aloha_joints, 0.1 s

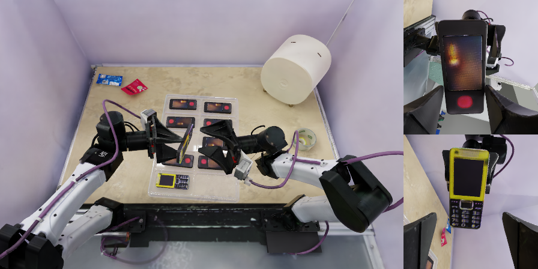R joints 35 80 26 73 -67 -60, 191 2 263, -22 97 12, 25 -7 97, 87. L joints -18 53 32 3 60 -90, 176 75 268, 19 -97 -16, 30 -10 95, 55. Camera -111 11 859, 48 -1 -88, 0 -100 1
[-0.309, 0.930, 0.565, 0.059, 1.046, -1.579, 0.63, 0.603, 1.392, 0.447, 1.267, -1.173, -1.054, 1.00]

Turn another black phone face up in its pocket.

[-0.306, 0.917, 0.545, 0.131, 1.027, -1.601, 0.47, 0.600, 1.396, 0.449, 1.256, -1.167, -1.045, 1.00]
